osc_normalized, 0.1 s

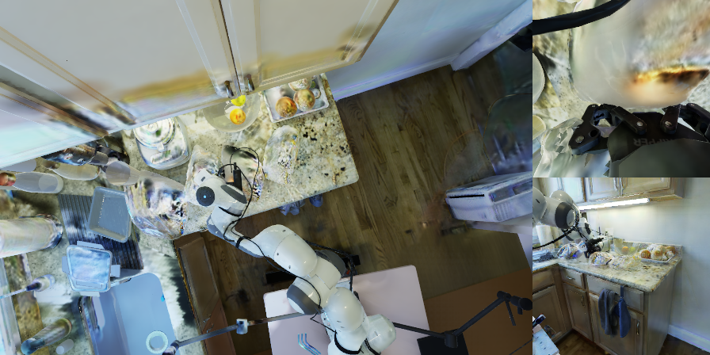R 689 389 25, 21 -10 -97, -96 15 -22, 88. Camera 549 229 1424, 8 -2 -100, -21 -98 0

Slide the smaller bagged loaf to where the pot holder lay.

[-0.018, -0.076, -0.001, 0.000, 0.000, 0.000, -0.99]
